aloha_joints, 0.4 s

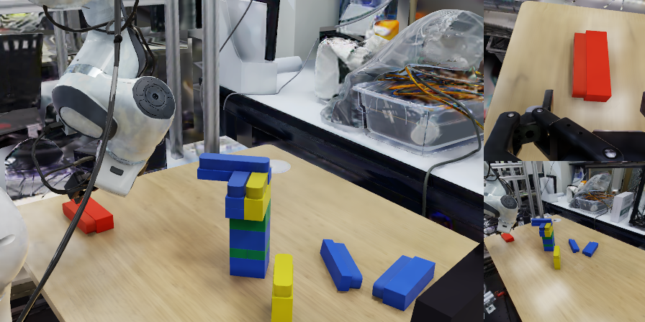R joints 16 8 38 -142 97 154 39, 270 459 110, -11 70 -71, 98 20 4, 87. Camera 17 -595 597, 44 82 -38, 88 -47 0
[0.271, 0.147, 0.657, -2.487, 1.686, 2.683, 0.673, 0.99]

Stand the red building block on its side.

[0.282, 0.315, 0.659, -2.383, 1.770, 2.741, 0.586, 0.99]
